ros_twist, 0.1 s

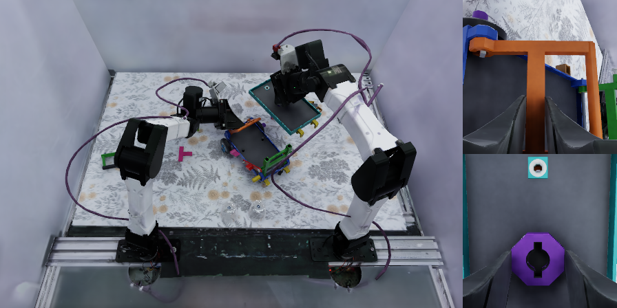R 419 -119 244, 58 40 -71, 57 -82 1, 42. L 408 8 116, 23 -94 -24, -49 -33 81, 14. Camera -194 36 937, 50 1 -86, 0 -100 -1

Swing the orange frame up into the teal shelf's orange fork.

right_twist: {linear: {x: 0.000, y: 0.000, z: 0.000}, angular: {x: 0.00, y: 0.00, z: 0.00}}
right_gripper: {position: 0.000}
left_twist: {linear: {x: 0.018, y: 0.010, z: 0.006}, angular: {x: -0.31, y: 0.47, z: -0.01}}
left_gripper: {position: 0.000}
